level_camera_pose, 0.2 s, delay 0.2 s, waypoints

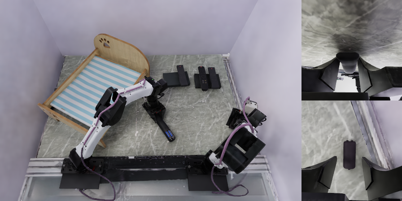R 479 919 400, 25 71 66, 94 0 -35, 59. L 56 942 430, 13 97 -20, 85 -1 52, 41. Camera 958, 1 86 50, 100 -2 0
R620730350525571566594500465059 L514736357513597480585499552041

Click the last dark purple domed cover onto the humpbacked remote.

R620729351524570568594500466060 L514736357513597480585499552000
